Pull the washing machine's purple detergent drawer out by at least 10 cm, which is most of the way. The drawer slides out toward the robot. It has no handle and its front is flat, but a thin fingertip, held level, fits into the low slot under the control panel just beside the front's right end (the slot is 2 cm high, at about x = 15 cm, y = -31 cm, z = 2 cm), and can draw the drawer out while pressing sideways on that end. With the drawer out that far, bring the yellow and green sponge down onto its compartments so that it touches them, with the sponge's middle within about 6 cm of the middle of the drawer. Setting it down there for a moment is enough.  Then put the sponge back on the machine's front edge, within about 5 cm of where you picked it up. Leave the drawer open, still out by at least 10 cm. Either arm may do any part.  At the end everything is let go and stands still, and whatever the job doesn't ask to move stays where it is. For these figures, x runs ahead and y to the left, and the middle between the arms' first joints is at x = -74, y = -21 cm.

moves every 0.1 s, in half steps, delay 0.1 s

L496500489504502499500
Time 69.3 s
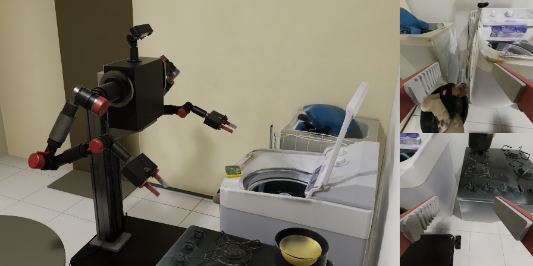C520 R463688599574561472466498406070e343671629 L550690783587537468466500406070e419676832

R498498494 L491500471510506498500
R498498494 L485502448518512498500
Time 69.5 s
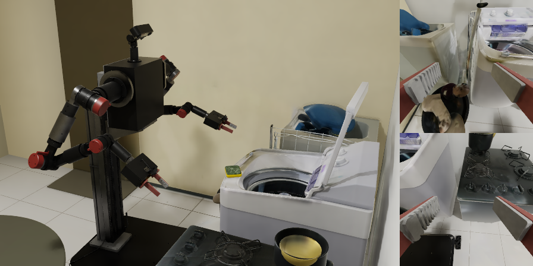C520 R463688599574560472466498406070e343671629 L549690782587537469465502406070e419676831

L483502430524516495500
L478502418528518494495
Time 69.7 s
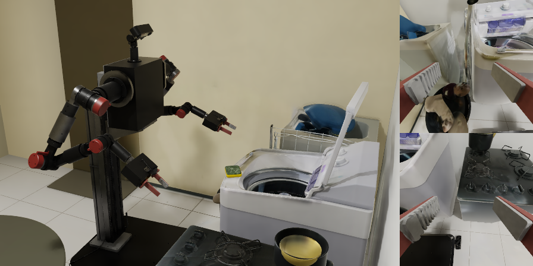C520 R463688599574560472466498406070e343671629 L548690777586539468461510408070e419677829

L473502410531520493495
L472502408533520492495
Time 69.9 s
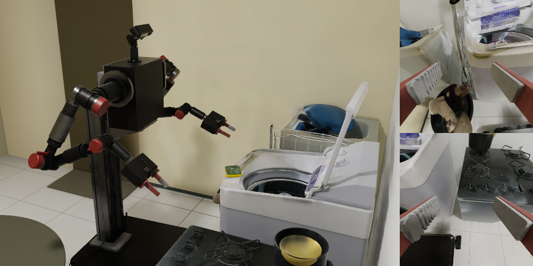C520 R463688599574560472466498406070e343671629 L545691768585541467456522413067e420679824

L474504407533520492500e523516464
L475504409532522488500e524514474
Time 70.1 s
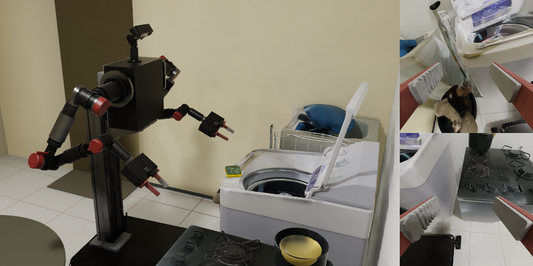C520 R463688599574560472466498406070e343671629 L542691759584544467451534420064e422680819

L474504412533524486500
L475508415532524484495
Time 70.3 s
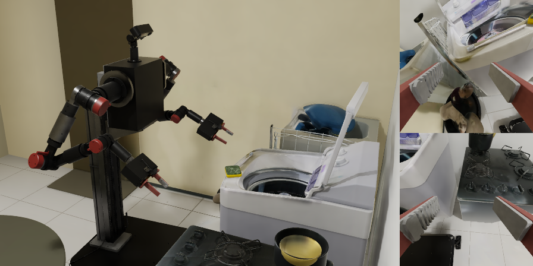C520 R463688599574560472466498406070e343671629 L540692750583544466446546429063e424682816

L476506417531526480495
L475510422530528476495
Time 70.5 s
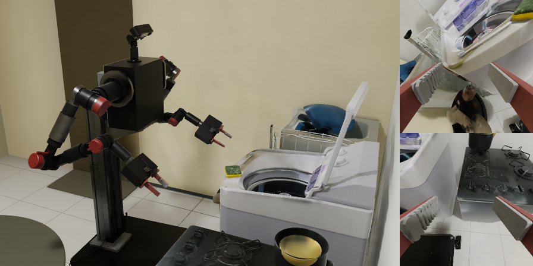C520 R463688599574560472466498406070e343671629 L537693741583544464444558441060e426683814

L479510427529528474500
L478514429530530472500
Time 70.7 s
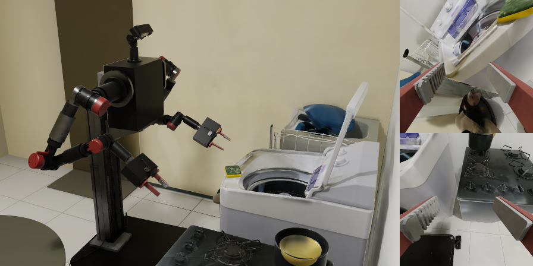C520 R463688599574560472466498406070e343671629 L535694734583540461444569453057e428683814

L480514433528530471500
L479516437528530471494
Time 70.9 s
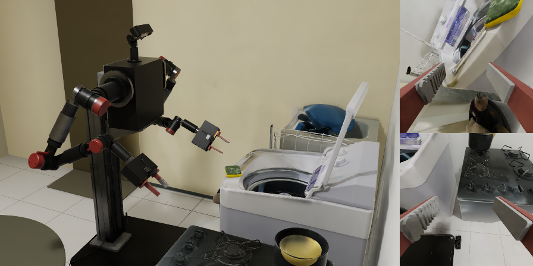C520 R463688599574560472466498406070e343671629 L533696727583536457448579467056e431684815

L478518436528532471494
L478516436529532470495
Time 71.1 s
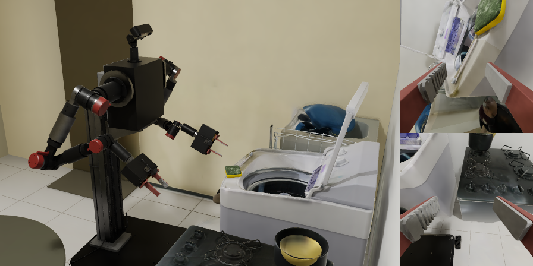C520 R463688599574560472466498406070e343671629 L531698720581532451454587481052e434685816

L479516437529530470500
L481514443524528472500
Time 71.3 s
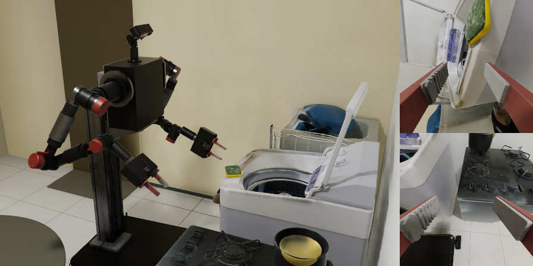C520 R463688599574560472466498406070e343671629 L530699714579529446463593496049e439686817

L483514449523526476500
L486510462517518483500e514502493
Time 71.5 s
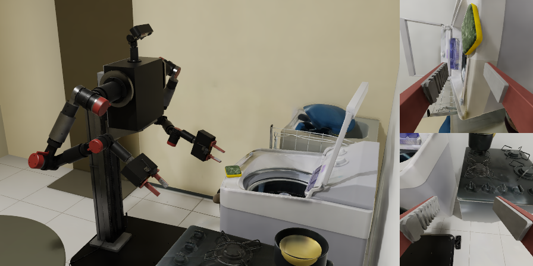C520 R463688599574560472466498406070e343671629 L528701708576526441473596508048e443687817

L488506474509512490500e499500492
L491506486505508496500
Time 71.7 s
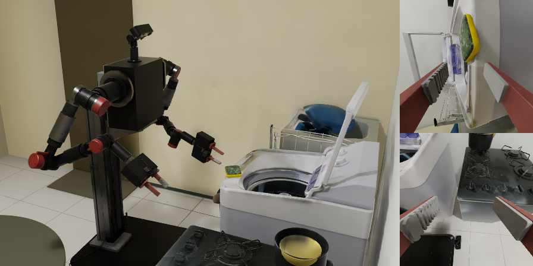C520 R463688599574560472466498406070e343671629 L527701705574525438479597514048e445687816

L495502493
L496502495
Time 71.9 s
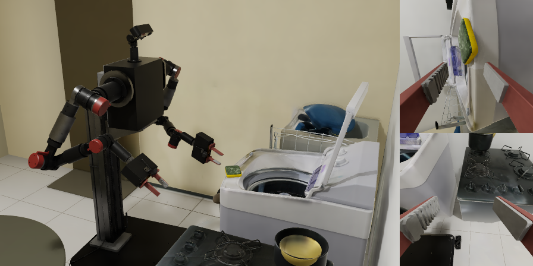C520 R463688599574560472466498406070e343671629 L527702704574526437480597516048e444687816

L494502496
L494502496
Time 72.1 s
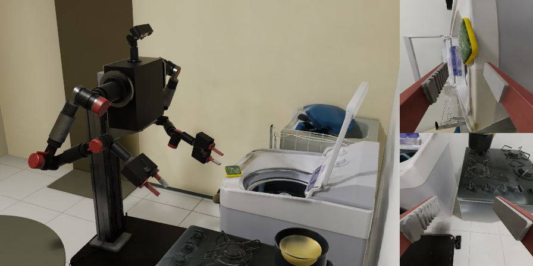C520 R463688599574560472466498406070e343671629 L527702704574526437480597516048e444687816

L494502496
L497500497
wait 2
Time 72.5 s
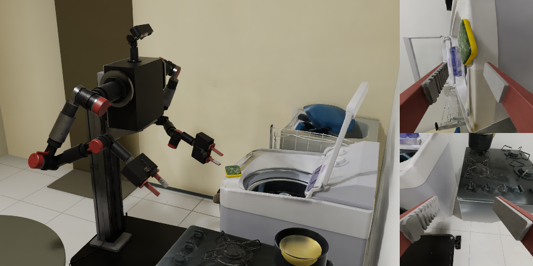C520 R463688599574560472466498406070e343671629 L526702703573526437480597516048e444687816

hold
L502504495496504495500
L505508490493506492500
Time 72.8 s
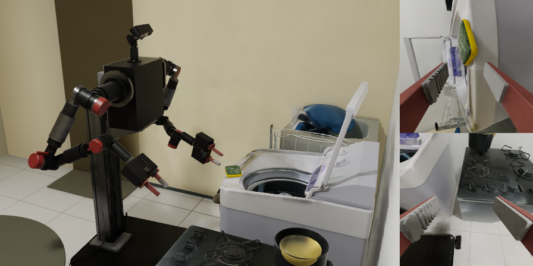C520 R463688599574560472466498406070e343671629 L526702702572524435481597515048e445687817

L508512486493508488500
L509512484490512484500
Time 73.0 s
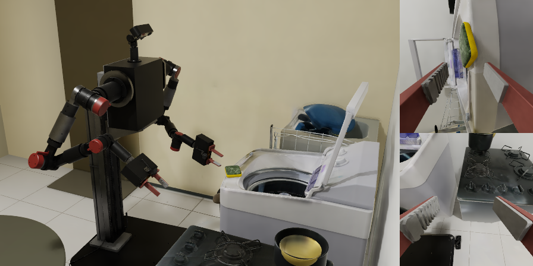C520 R463688599574560472466498406070e343671629 L527704701572519433485598512048e449687818

L511512483489512483500
L511512483490512484500
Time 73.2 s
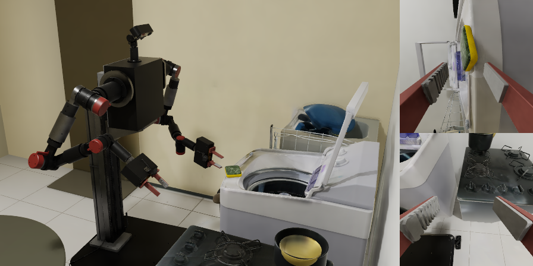C520 R463688599574560472466498406070e343671629 L527705700570513430490599508048e454687819

L511512483490512484500
L513510483489512483500
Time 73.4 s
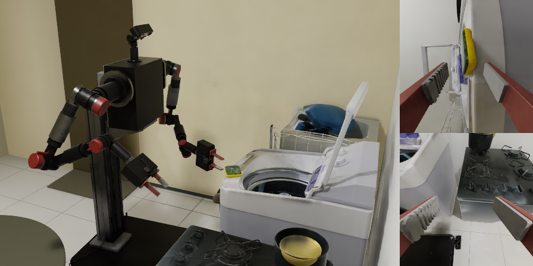C520 R463688599574560472466498406070e343671629 L528706698567507426495600504048e463686820

L514508480490510484500
L514506480491510486500e539494473
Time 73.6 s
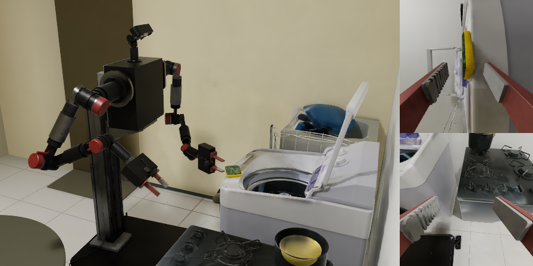C520 R463688599574560472466498406070e343671629 L529708696564500423501600501048e471685819

L515502477495506491493e515498471
L518500474498502494493
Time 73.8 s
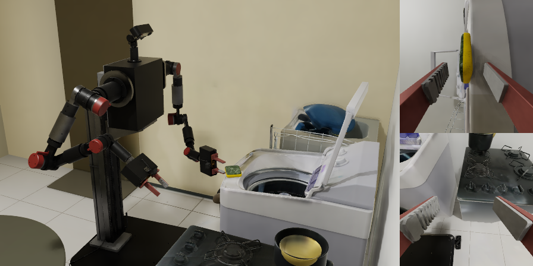C520 R463688599574560472466498406070e343671629 L531709694561495421505600498046e474685817

L517496477497500499495
L514496480
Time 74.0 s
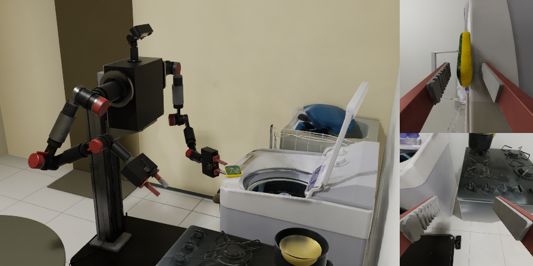C520 R463688599574560472466498406070e343671629 L533709691561494421506600497042e476685814

L507498489500500500460
L503498497500500500460e491502499
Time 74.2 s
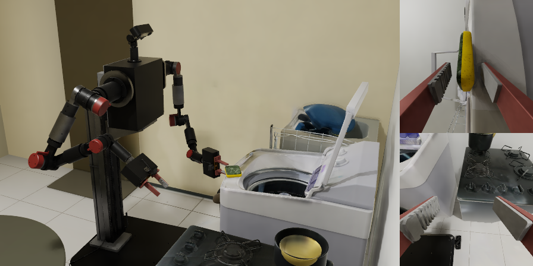C520 R463688599574560472466498406070e343671629 L534708689561493421506600496035e476684812

L500500500500500500470e489502500
L501502502500500500482
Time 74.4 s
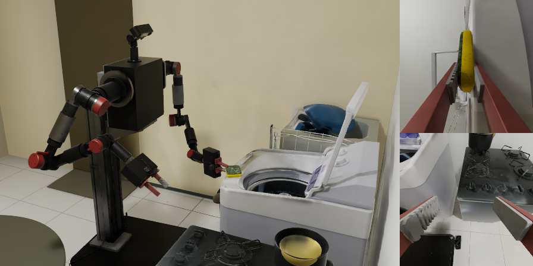C520 R463688599574560472466498406070e343671629 L534708689561493421507600497015e476684812

L500500500500500500489
L500500500500500500489
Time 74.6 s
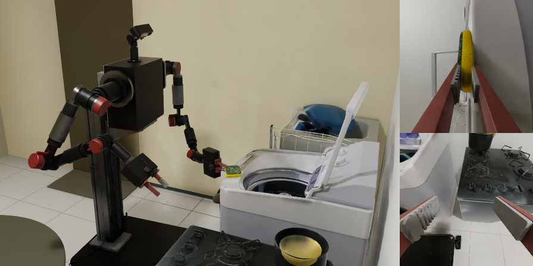C520 R463688599574560472466498406070e343671629 L534708689561493421507600496011e476685812

L500500500500500500489
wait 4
L500484500
L501468502
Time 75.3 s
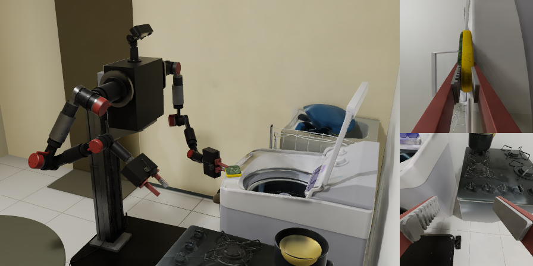C520 R463688599574560472466498406070e343671629 L534708689561493421507600497011e475685812

L514464510496500501490
L527462516494500500490
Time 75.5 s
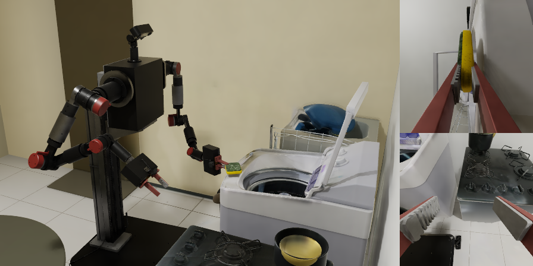C520 R463688599574560472466498406070e343671629 L535703689561493421507600496011e475685813

L542460521490498502490
L551460524489496504490
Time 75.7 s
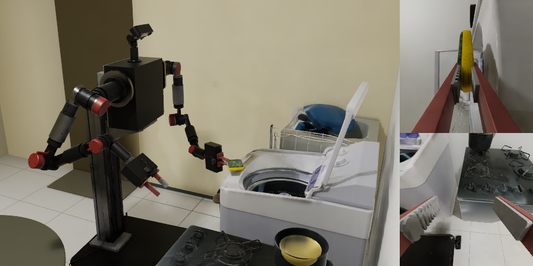C520 R463688599574560472466498406070e343671629 L538700691561491421506600493011e477684815

L544468522485492512490
L537478518481490518490
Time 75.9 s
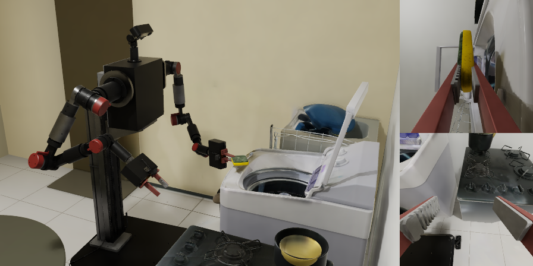C520 R463688599574560472466498406070e343671629 L544695694563488423504599488011e479683817

L533486514476486528490
L531492508473484536490
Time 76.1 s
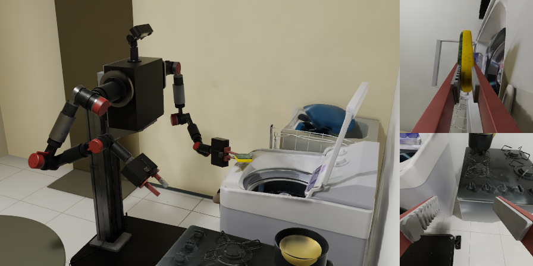C520 R463688599574560472466498406070e343671629 L548693696567488427496598480011e478684816

L531494510470482539490
L532492512470480541490e444512459
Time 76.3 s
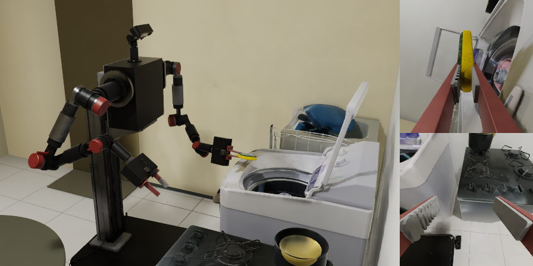C520 R463688599574560472466498406070e343671629 L551692697573490433485594469011e474685813

L534490511468480542490e441510451
L532492512468480542490
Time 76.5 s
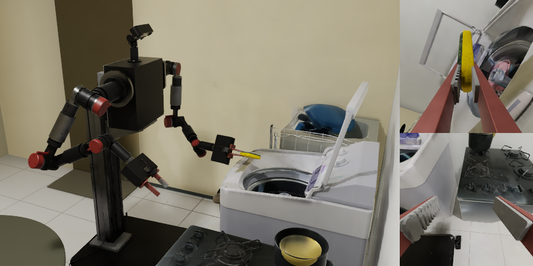C520 R463688599574560472466498406070e343671629 L555691698579494440473586457011e468686808

L532492512468480542490
L531494510467478542490
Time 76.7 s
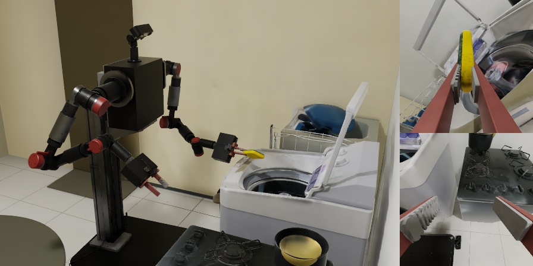C520 R463688599574560472466498406070e343671629 L559690700584500446464575445011e462686802

L534494511467478542490
L536492512467480542490
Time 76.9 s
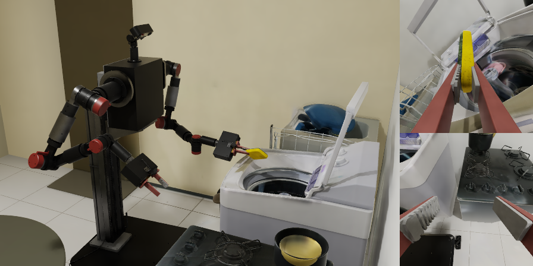C520 R463688599574560472466498406070e343671629 L563690701588508453459562433011e456686795

L547492517470484541490
L556494520472486540490
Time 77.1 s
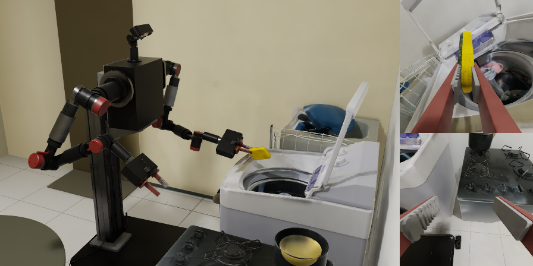C520 R463688599574560472466498406070e343671629 L567689703589517458455547424011e453684787

L571494525475490537490e557490475
L584494531480494533490e591496503
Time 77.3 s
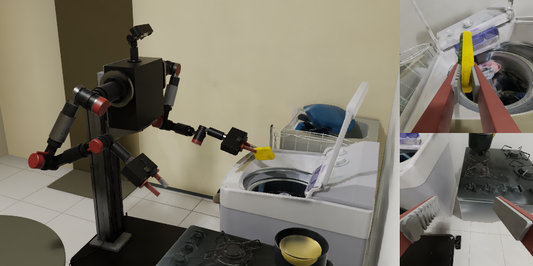C520 R463688599574560472466498406070e343671629 L573689706588526460453533418011e455682782

L594496536485500529490
L599494538490504525490
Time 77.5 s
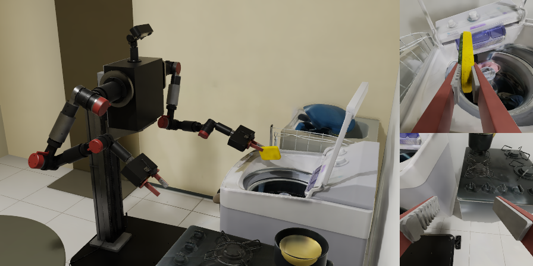C520 R463688599574560472466498406070e343671629 L583689709585534459451521416011e465681783

L601500537491504522490
L604500532492504520490
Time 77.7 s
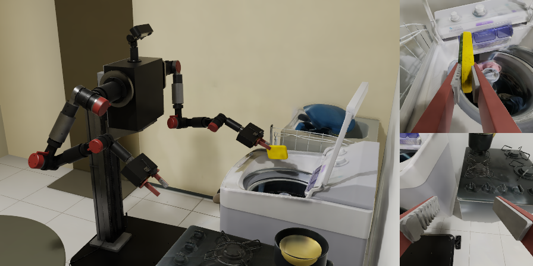C520 R463688599574560472466498406070e343671629 L593689713580540456448513416011e478679787

L597512515495504517490
L596516501495502515490
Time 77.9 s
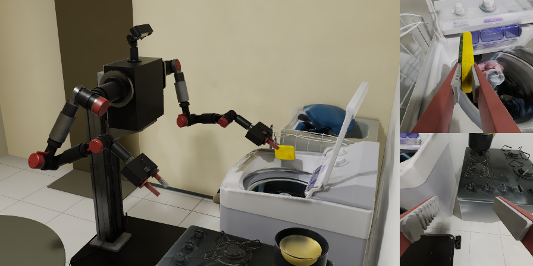C520 R463688599574560472466498406070e343671629 L604691716577545454446507416012e490675790

L582522485495502510490
L572532476496502508490
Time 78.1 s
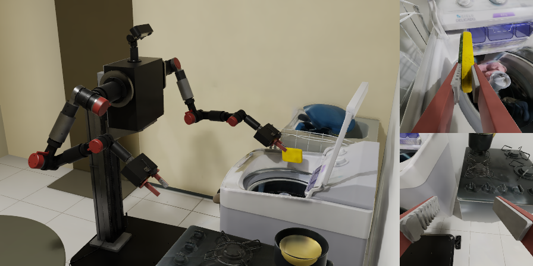C520 R463688599574560472466498406070e343671629 L613694715573549453445503417011e500669790

L553522476
L536516482499500503490
